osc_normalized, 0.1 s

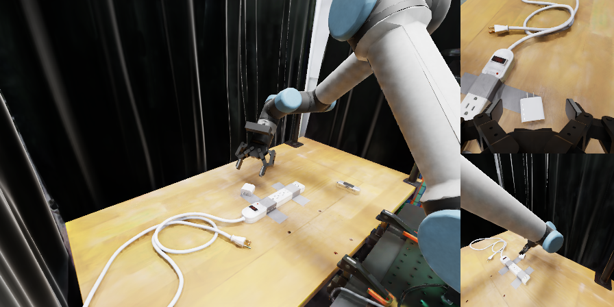R 631 8 86, -22 65 -73, 94 33 1, 85. Camera 109 530 515, 69 -57 -44, -63 -78 1

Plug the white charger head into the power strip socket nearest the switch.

[0.003, 0.001, -0.012, 0.002, 0.001, 0.013, -1.00]
